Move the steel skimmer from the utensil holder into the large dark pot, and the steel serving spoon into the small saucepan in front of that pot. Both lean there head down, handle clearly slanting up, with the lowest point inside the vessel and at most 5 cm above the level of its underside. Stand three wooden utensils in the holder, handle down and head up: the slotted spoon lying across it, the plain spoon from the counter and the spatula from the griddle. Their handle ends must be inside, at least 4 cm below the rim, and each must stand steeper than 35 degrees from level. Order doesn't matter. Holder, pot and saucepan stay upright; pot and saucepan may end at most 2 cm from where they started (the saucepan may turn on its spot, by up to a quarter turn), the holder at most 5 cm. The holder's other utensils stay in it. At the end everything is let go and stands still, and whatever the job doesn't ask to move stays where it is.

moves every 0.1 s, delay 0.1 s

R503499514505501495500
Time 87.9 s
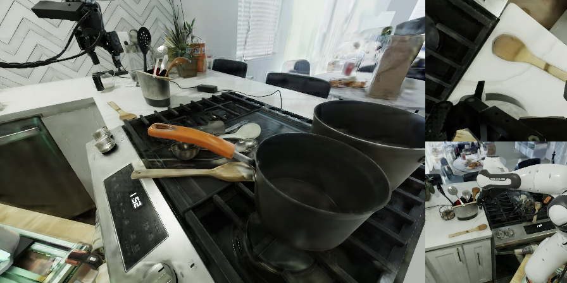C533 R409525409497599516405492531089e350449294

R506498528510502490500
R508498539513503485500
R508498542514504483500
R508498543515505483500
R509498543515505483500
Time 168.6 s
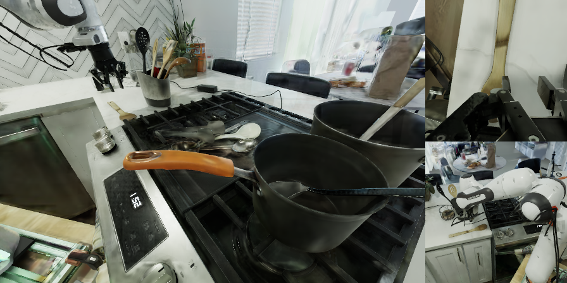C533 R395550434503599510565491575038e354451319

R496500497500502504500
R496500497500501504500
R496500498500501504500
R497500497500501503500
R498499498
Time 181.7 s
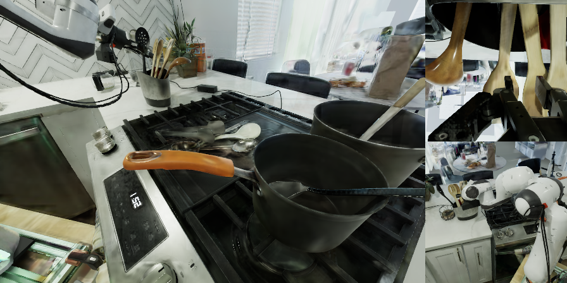C533 R427519462559552561428500570038e358452321

R481453475498501498515
R482451477497501498531
R484450478497501497523
R485450479496501497533
R485450481496501498525
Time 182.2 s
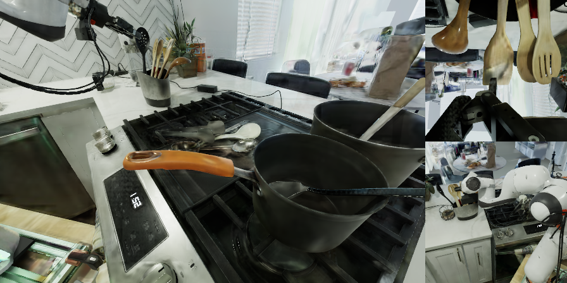C533 R421499455560551561429500570073e352449308

R489466486496500498516
R493482491497500498508
R498497495497500498500
R501504498496501499500
R501504500496501499500
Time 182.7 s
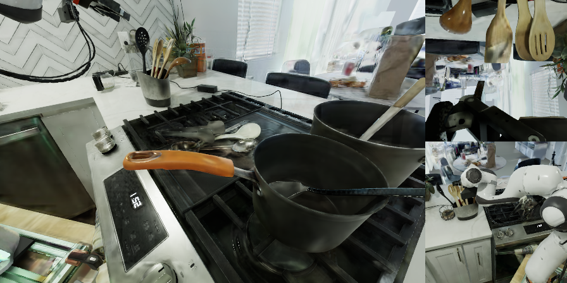C533 R418490452560551561428500570089e349449301

R502502500497501499500
hold
R500499502
R500499503
R501498503
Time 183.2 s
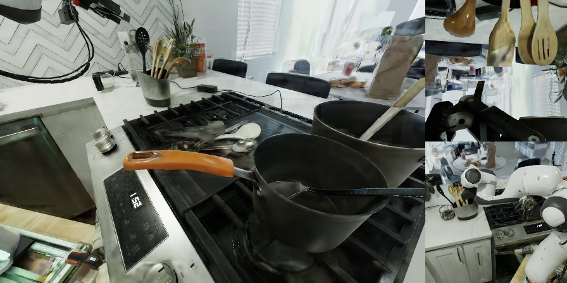C533 R418492451561552560429503570089e349449301

R501498503
R502498503
R501499503
R501500502
R501501502
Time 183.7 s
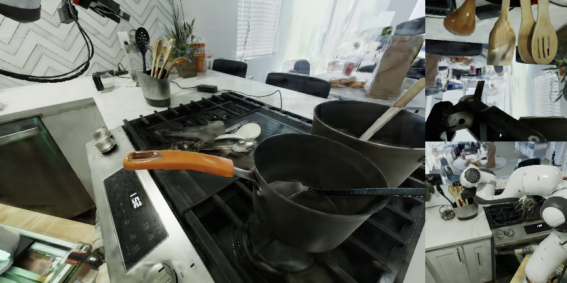C533 R418491451561552559429503570089e349449301

hold
hold
hold
hold
hold
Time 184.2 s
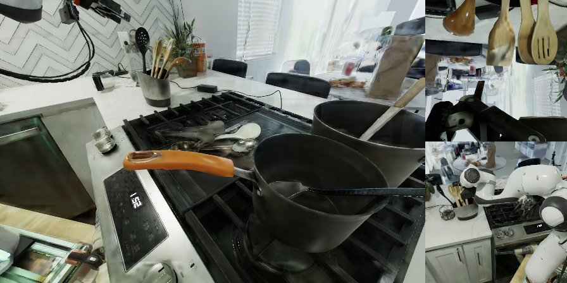C533 R418491452561552559429503570089e350449302

hold
hold
hold
hold
hold
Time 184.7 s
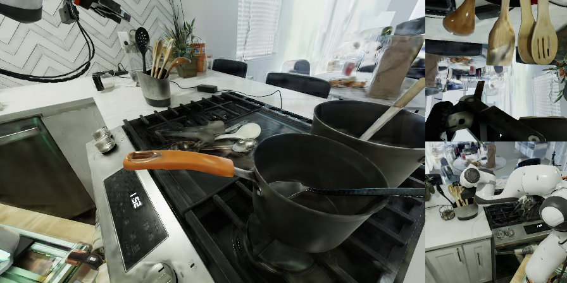C533 R418491452561552559429503570089e350449302

hold
hold
hold
hold
hold
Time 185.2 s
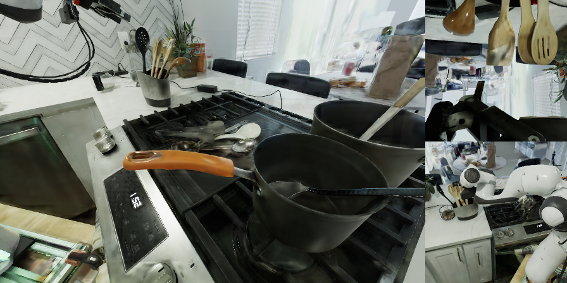C533 R418491452561552559429503570089e350449302

done
